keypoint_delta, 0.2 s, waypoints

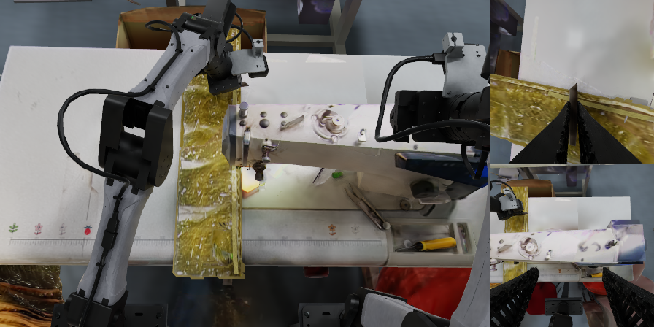R 290 523 298, 1 88 47, 100 -1 -2, 93. L 9 806 540, 33 92 19, 18 14 -97, 12. Camera 845, 4 92 39, 100 -4 0

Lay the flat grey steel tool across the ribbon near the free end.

R500500500495501500504500500 L499514500499498506501499497
